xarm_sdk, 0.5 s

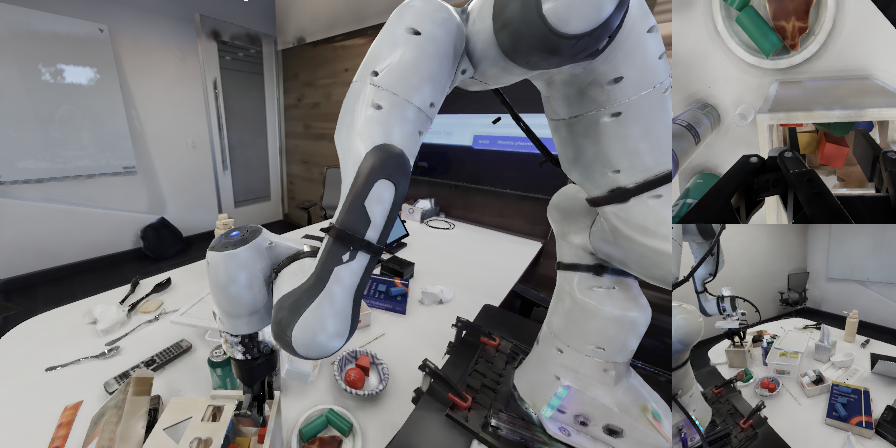R 393 371 172, 1 -8 -100, -61 79 -7, 45. Camera 78 553 654, 62 -71 -34, -75 -67 3
arm.set_servo_cartesian([393.1, 371.1, 171.6, -176.2, -2.4, -142.7])
arm.set_gripper_position(435)

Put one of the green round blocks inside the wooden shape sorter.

arm.set_servo_cartesian([361.0, 285.5, 156.8, -170.1, -0.3, -158.9])
arm.set_gripper_position(433)
